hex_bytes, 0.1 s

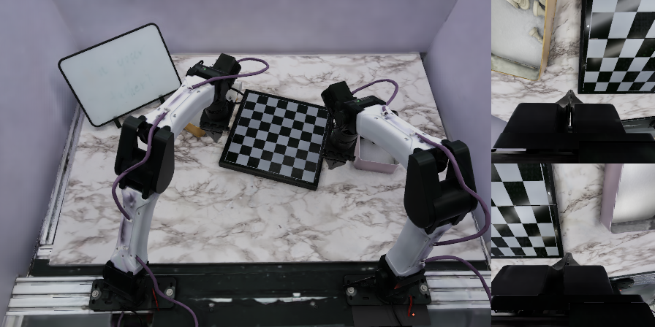R 238 886 490, 5 98 20, 96 1 -28, 0. L -73 887 575, 6 98 18, 96 0 -28, 0. Camera 953, 1 88 48, 100 -1 0

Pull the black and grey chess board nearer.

7EB801850800800800FFF7F880084E8038097FCFFF
